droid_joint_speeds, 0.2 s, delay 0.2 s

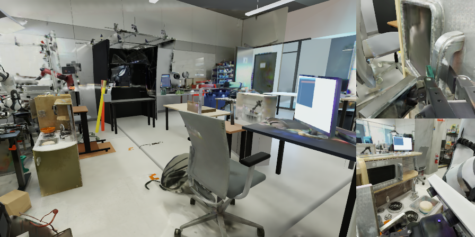R joints -33 41 61 -157 158 118 -32, 351 390 309, 60 78 -18, 79 -61 -1, 22. Camera 920 -2489 691, 47 86 -22, 88 -48 0

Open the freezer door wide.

[-0.02, -0.01, 0.02, 0.01, 0.00, 0.05, 0.01, 1.00]
